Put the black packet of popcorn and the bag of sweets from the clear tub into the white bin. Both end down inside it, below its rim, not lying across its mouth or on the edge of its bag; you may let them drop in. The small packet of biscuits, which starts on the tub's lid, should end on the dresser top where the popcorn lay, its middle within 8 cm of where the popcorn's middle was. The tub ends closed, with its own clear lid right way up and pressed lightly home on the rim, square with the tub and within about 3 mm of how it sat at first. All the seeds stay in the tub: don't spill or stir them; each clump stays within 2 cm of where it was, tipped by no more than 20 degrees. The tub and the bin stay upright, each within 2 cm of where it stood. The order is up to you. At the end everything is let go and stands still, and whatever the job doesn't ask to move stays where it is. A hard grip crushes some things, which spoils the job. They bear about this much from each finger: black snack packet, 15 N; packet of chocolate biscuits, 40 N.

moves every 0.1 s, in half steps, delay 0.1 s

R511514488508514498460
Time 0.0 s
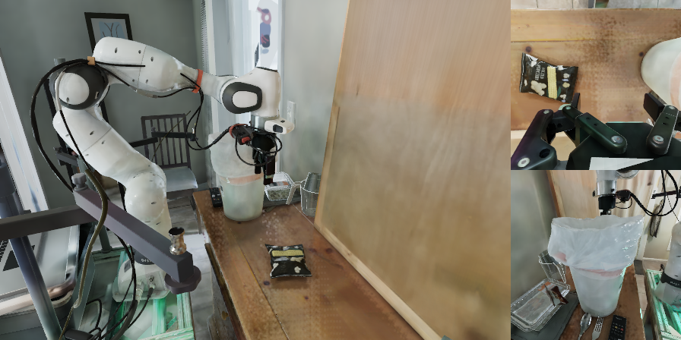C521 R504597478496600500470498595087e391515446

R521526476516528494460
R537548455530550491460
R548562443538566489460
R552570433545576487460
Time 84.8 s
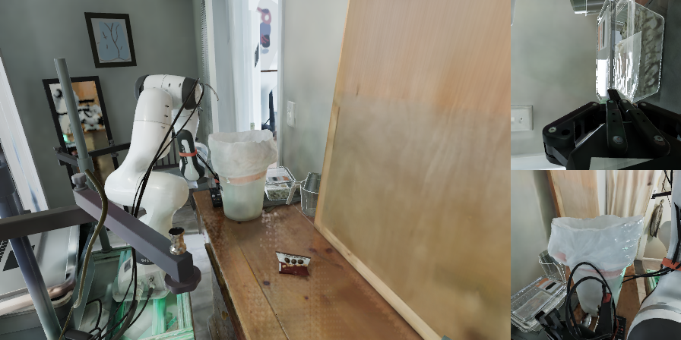C521 R503628577600508499492600500001e428528504

R501500496
hold
hold
hold
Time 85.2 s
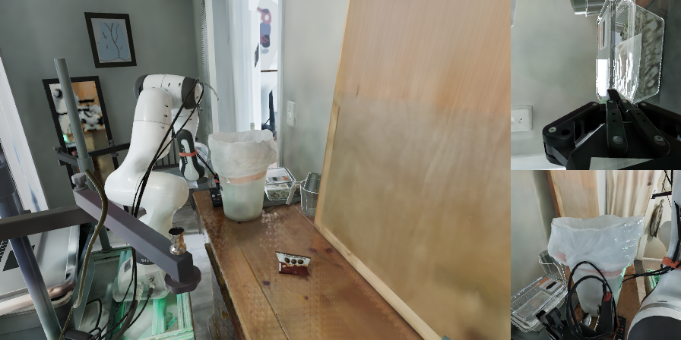C521 R504628577600508499492600500001e428528504

hold
hold
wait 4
R481500514500484500498
R462500528500468500498
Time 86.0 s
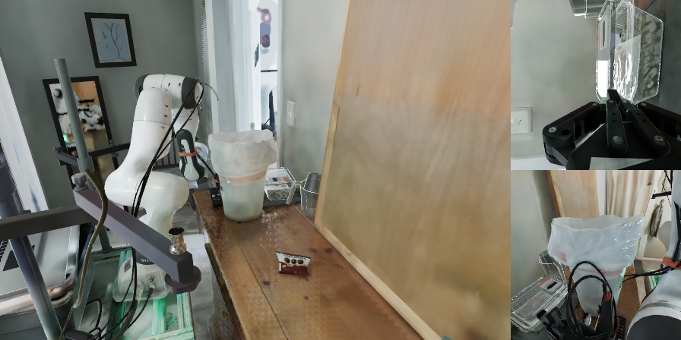C521 R503629577600509499491600500001e428527503

R427498538499452497498
R399494541502442497498
R374492527505452496498
R363490515505466496498
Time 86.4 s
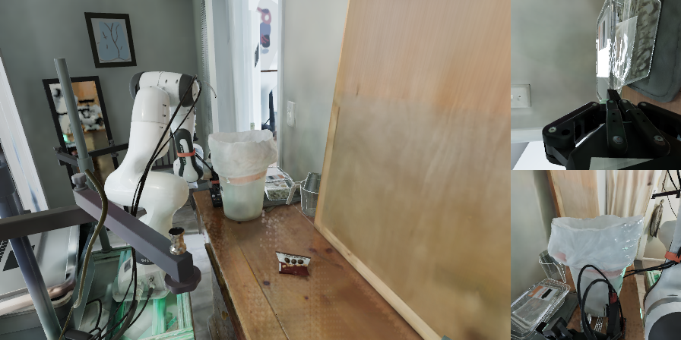C521 R492630582597510520491599495001e425525500

R359488507507478497498
R362488502508488496498
R365490490508498496498
R367494484507504493498
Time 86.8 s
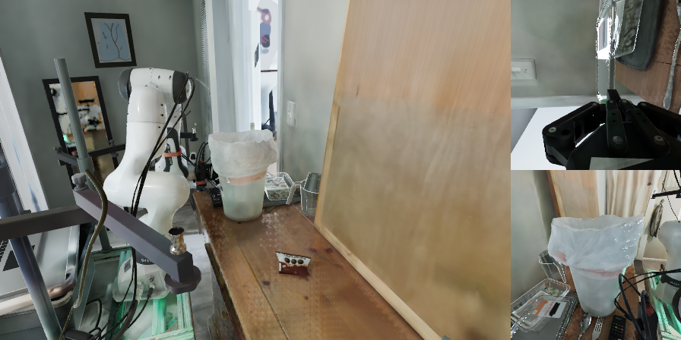C521 R471630583595511528490599495001e419522498

R372502475507508493498
R375510472506512492498
R378522470506516492498
R380530471508520491498
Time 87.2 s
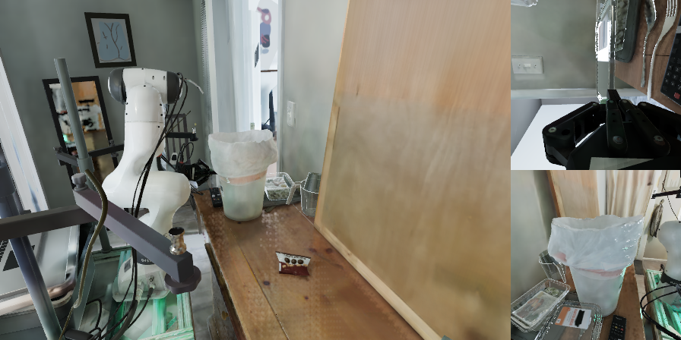C521 R451630578596510525491599495001e412524499

R392546474508522491498
R405560477507522490498
R435570486507520490498
R459578492507516490498
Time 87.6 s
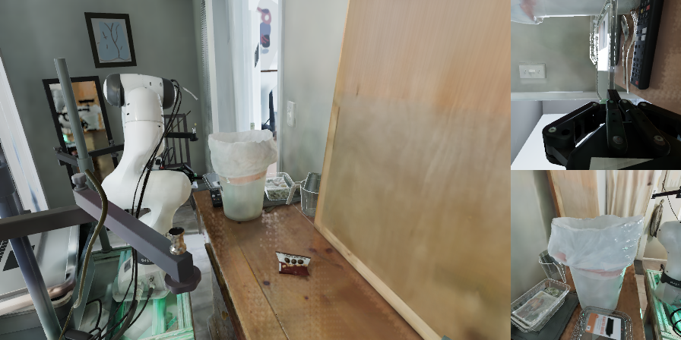C521 R436636572598509517492600496001e406530506

R481570499507514490498
R492560502508512491498
R495538504508510491498
R495518504508506491498
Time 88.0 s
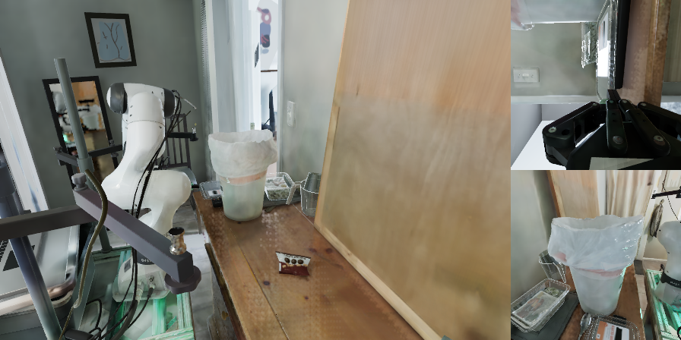C521 R434645572599508512492600496001e404537513

R494506506507504493498
R493500503507504493498
R493498503507504493498
R493498503507504493498
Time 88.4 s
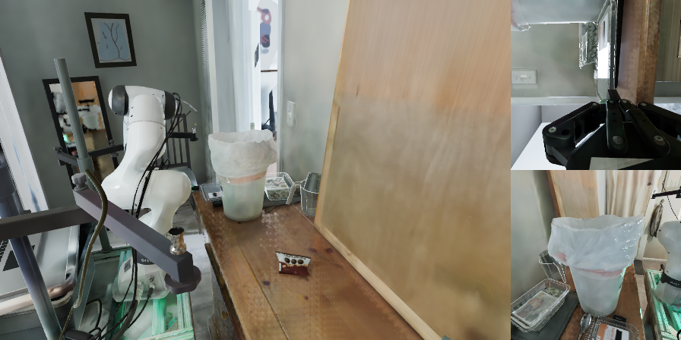C521 R434646572599508511493600497001e403539515

R494500501507502493498
R496504502503502495498
R499504502
hold
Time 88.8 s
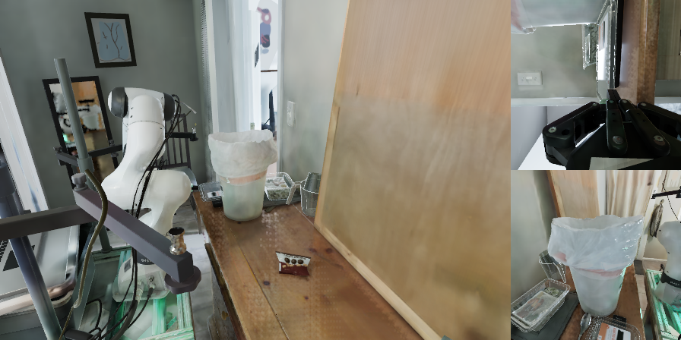C521 R433646572599504510496600499001e402540516

hold
hold
hold
hold
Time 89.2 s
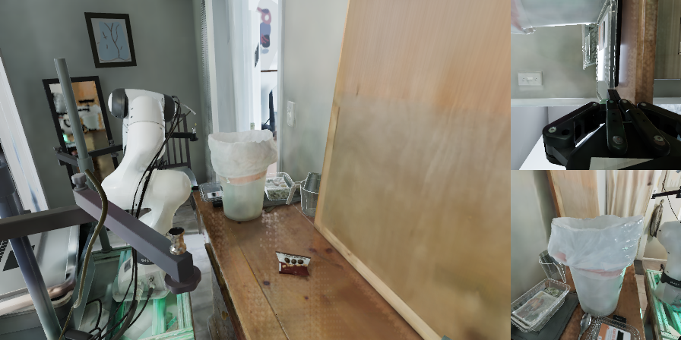C521 R434646572599504510496600499001e402541516

hold
R499498497500498500518
R499498497500498500518
R499498497500498500516
R499498497500498500507
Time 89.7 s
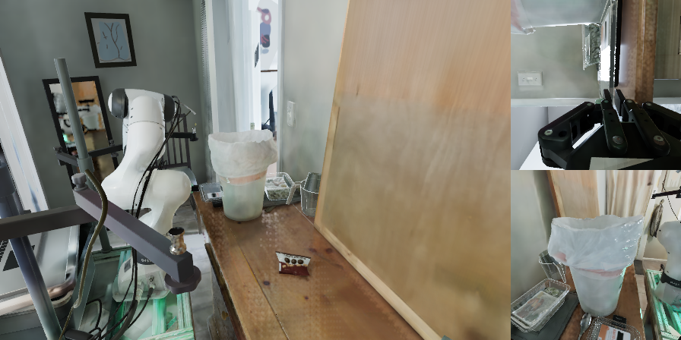C521 R434646572599504510496600499019e402541516

hold
hold
hold
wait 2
R500496500
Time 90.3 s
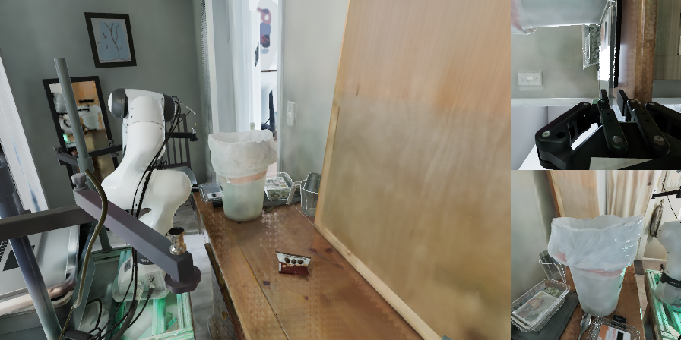C521 R434646572599504510496600499019e402541516

R502496501
hold
hold
hold
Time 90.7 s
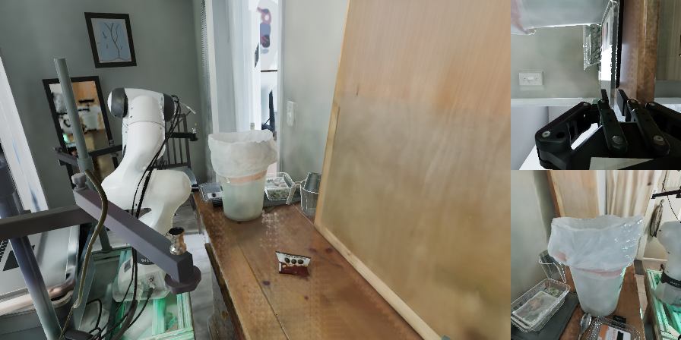C521 R434646572599504510496600499019e402541516

hold
R501504503
R501504503
R501504503
R501504503
R474502499
R445500497
R448464473517492507500
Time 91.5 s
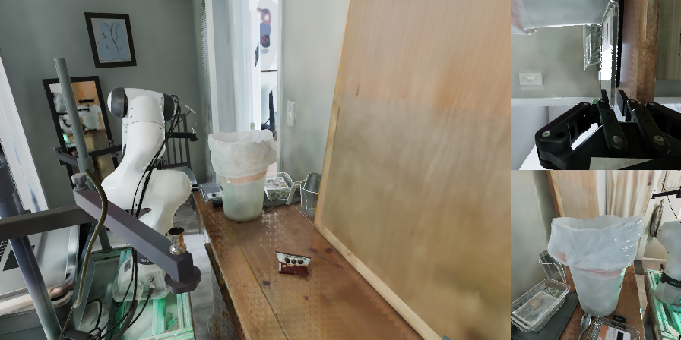C521 R432646572599505512496600499019e402539514

R459428449534486511500
R497382421552482515500
R531352403562476519500
R553336396566484534500
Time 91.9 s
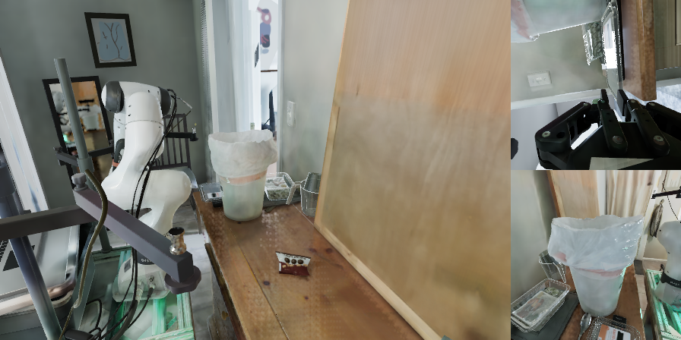C521 R426635566597506522489597520019e402530502

R563330395567492547500
R558334406566506560500
R548326424564516569500
R534320446564524576500
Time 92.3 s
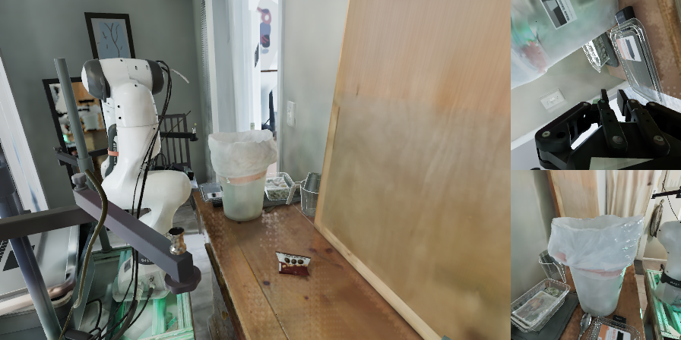C521 R434621552594525524467583544019e407514467

R523320462561528581500
R514330471553530583500
R507356471544528585500
R506388470533528584500
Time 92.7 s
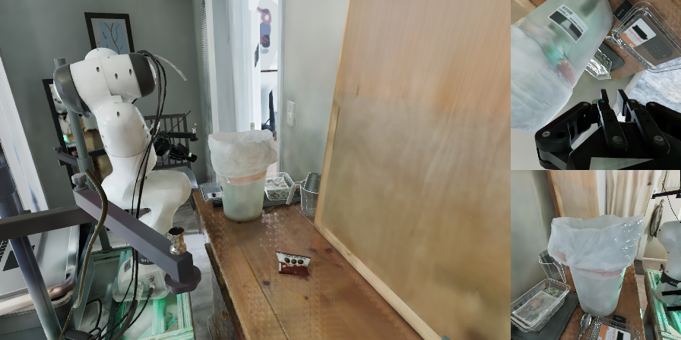C521 R438597547582554520451548573019e414515430

R505408474527530585500
R509410482521532584500
R516406491520536583500
R532398492513542581500
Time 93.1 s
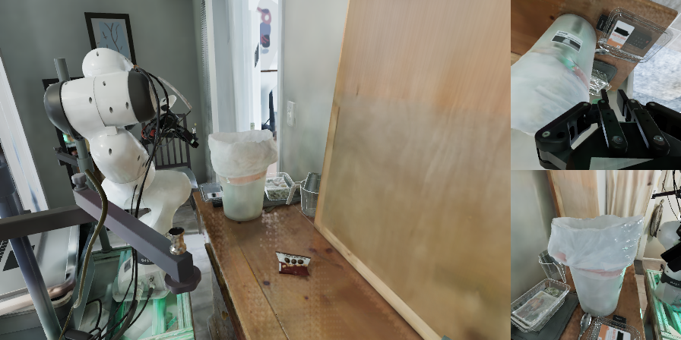C521 R441583543557580519453513587019e420522412

R549392492506548578500
R574386497497554573500
R594384503489560567500
R614394523486566560538
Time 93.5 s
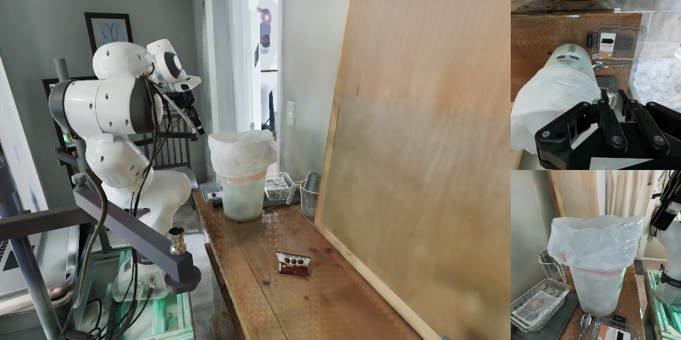C521 R451567539527595513478493597019e422521413

R628406546482572555538
R641432577486578543536
R650454600488584533526
R651478620490588522517
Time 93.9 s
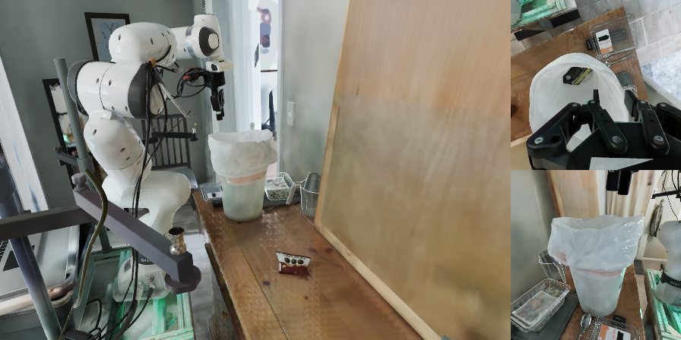C521 R472556543506600507518492598049e423515430

R651494627493588514508
R650508629493588507500
R653518628495590504500
R647546615487590498500
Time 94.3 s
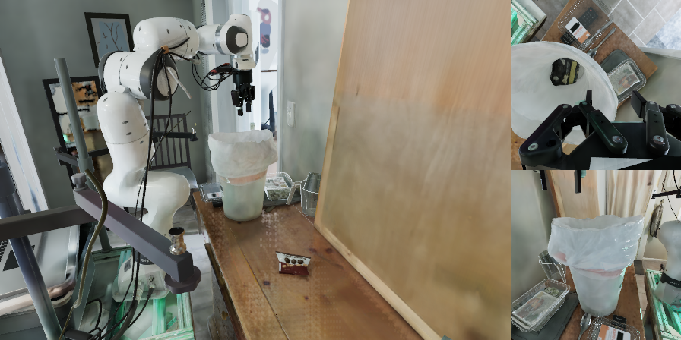C521 R494557558503600504560495580057e427511456

R643572602480590494500
R623608579469586489500
R606636561460582488500
R582656543457570488500
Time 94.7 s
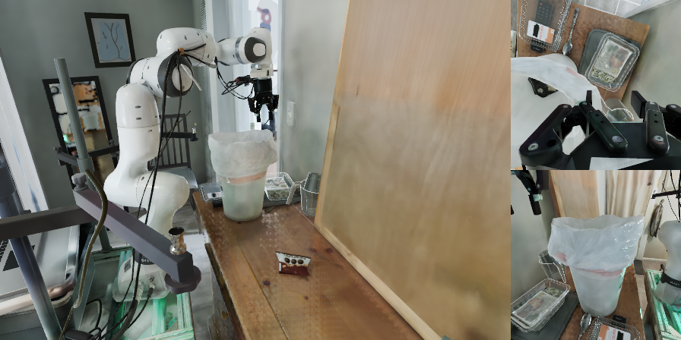C521 R513572567506599491589498546057e433516480

R569664529457562488500
R552666520465548491500
R541666515471536493500
R529652514482522495500
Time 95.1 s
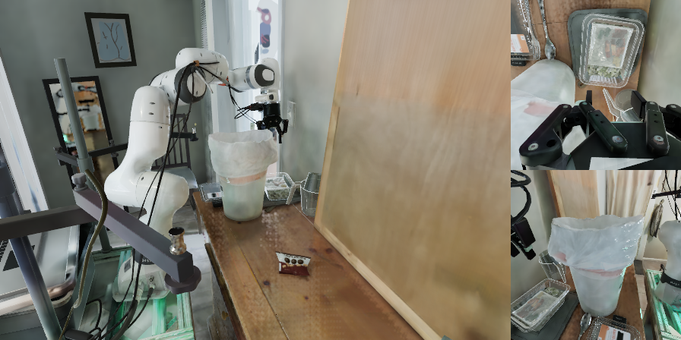C521 R520599569505596471598501521057e438525497

R521640516492512497500
R510616514498506499500
R499596512
R495560511
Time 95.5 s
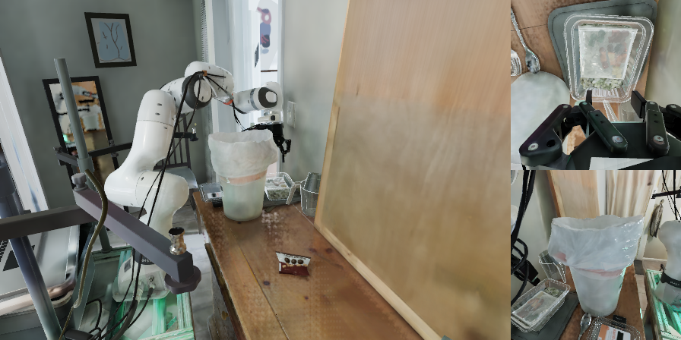C521 R524618569506594466599499517057e440531504

R492532512
R491514513
R493508514
R491508513
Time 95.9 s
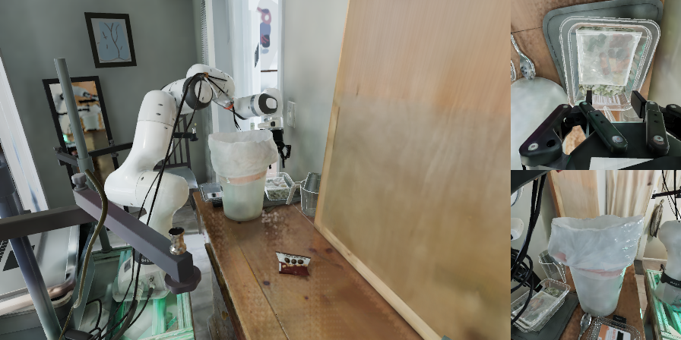C521 R524621569506594467599499516057e440532505

R493506510
R497506508
R499504504
R503504502
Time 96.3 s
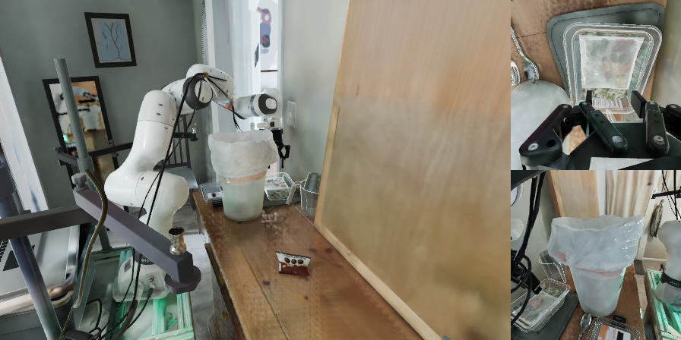C521 R522622570505595468599500516057e440532505

R504504501
R504502501
R504502501
hold
hold
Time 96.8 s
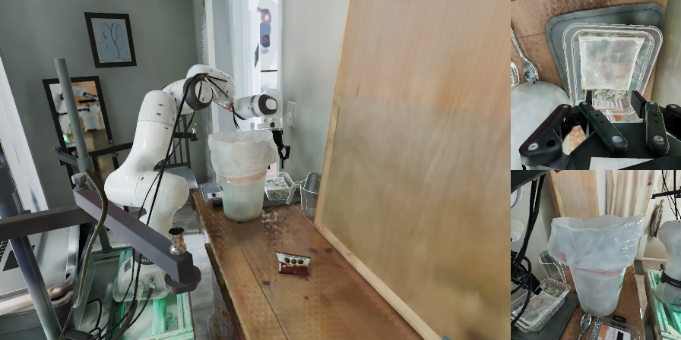C521 R523622570505595468599500516057e441532506

hold
R501498503
R501498503
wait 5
R500522500
R500544500
R500542500
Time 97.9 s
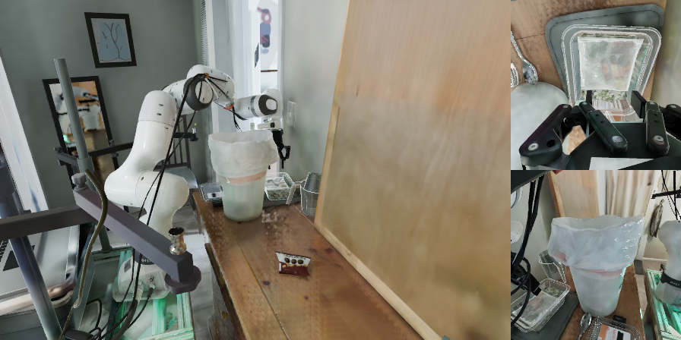C521 R523624571505595468599500516057e441533507

R501550498
R499548497
R498546496
R496532495
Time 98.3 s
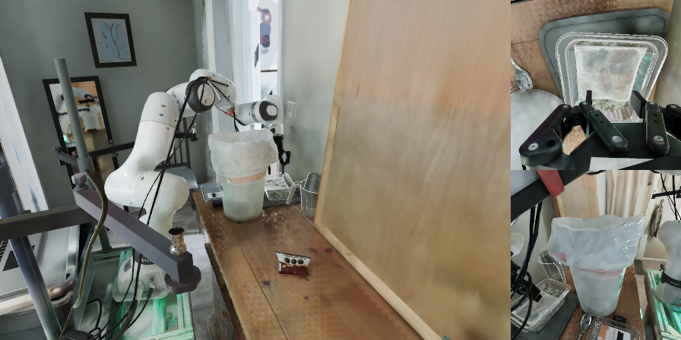C521 R524631572505594467599500516057e442535509

R494528494
R494524494
R494524494
R494524494
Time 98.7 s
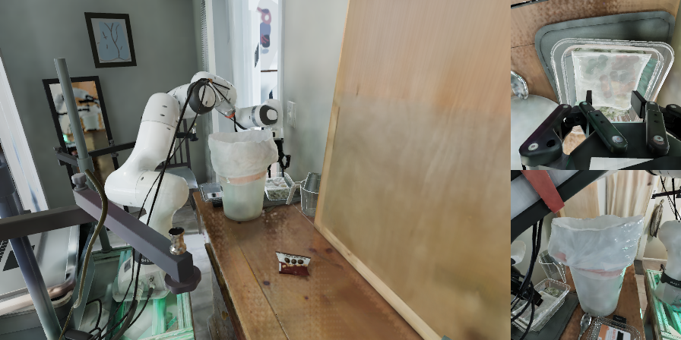C521 R524634572505594467599500516057e442536510

R493524493
R493524493
R493522493
R494516491
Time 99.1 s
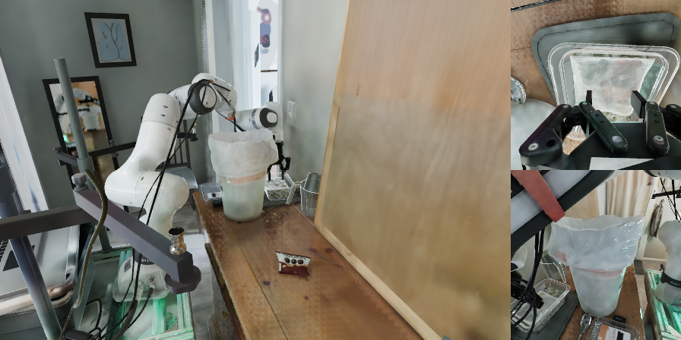C521 R524637572505594467599500516057e442537510

R494512491
R493508493
R493508493
R493508493
R493508493
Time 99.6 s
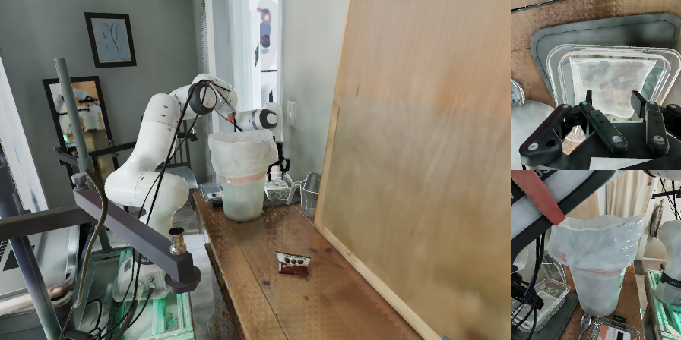C521 R524638572505594467599500516057e442537510

R493506493
R493502493
R493498493
R493496496
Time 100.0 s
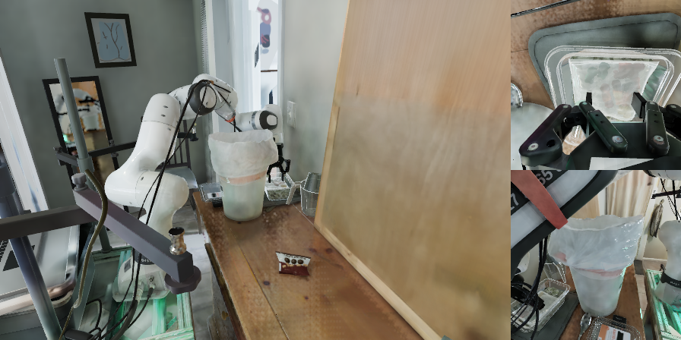C521 R524639571505594468599500516057e442537510

R493496496
R497496498
R498496499
hold
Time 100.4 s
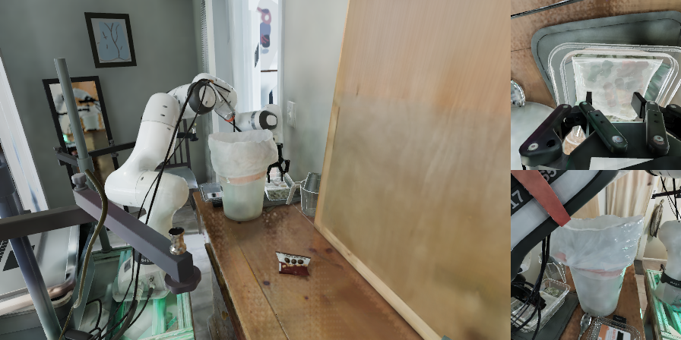C521 R523639571504595468599501516057e442536510

R502496501
R502496501
R502498501
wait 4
R500498500
R496498499
R494498498
R489500498
R487500494
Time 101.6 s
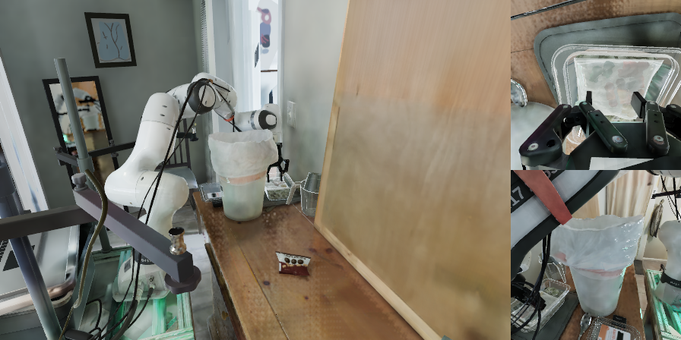C521 R522639571505595468599500516057e442536509

R486500493
R487500491
R491500492
R496500492
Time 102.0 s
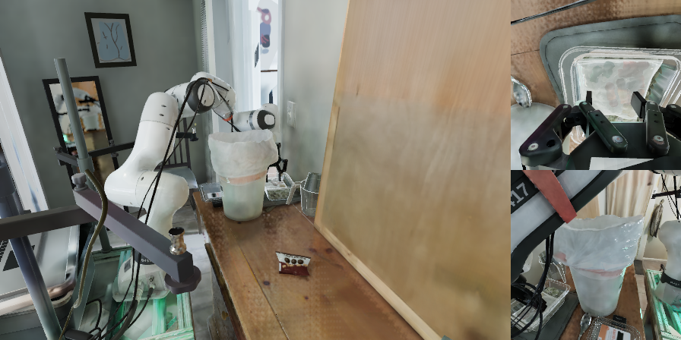C521 R520639571504595468599501516057e441535509

R498500492
R500500493
R500500493
R502500494
